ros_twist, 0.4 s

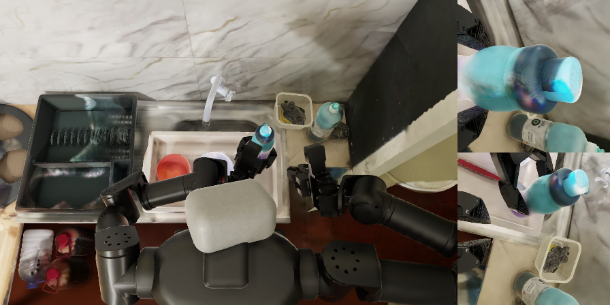R 313 -217 189, 55 15 -82, 25 -97 0, 21. L 423 -119 124, 74 -43 -51, -50 -87 -1, 75. Camera 28 -10 1215, 31 1 -95, 1 -100 -1

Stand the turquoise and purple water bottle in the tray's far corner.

right_twist: {linear: {x: 0.000, y: 0.000, z: 0.000}, angular: {x: 0.00, y: 0.00, z: 0.00}}
right_gripper: {position: 0.023}
left_twist: {linear: {x: -0.002, y: 0.000, z: -0.038}, angular: {x: 0.00, y: -0.01, z: 0.00}}
left_gripper: {position: 0.034}
